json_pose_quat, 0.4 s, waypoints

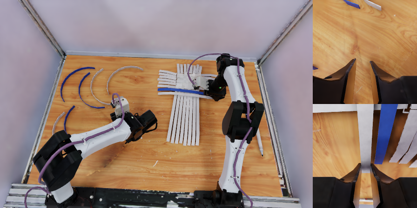R 464 -340 28, -6 14 -99, 99 -11 -8, 14. L 311 134 63, 58 57 -58, 54 -81 -24, 24. Camera 49 -48 855, 41 1 -91, 2 -100 0
{"right": {"position": [0.464, -0.340, 0.028], "rotation": [0.074, -0.744, -0.664, -0.026], "gripper": 0.014}, "left": {"position": [0.311, 0.134, 0.063], "rotation": [0.234, -0.866, -0.204, -0.393], "gripper": 0.024}}

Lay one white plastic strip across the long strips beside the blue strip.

{"right": {"gripper": 0.000}, "left": {"position": [0.277, 0.180, 0.071], "rotation": [0.223, -0.836, -0.387, -0.318]}}
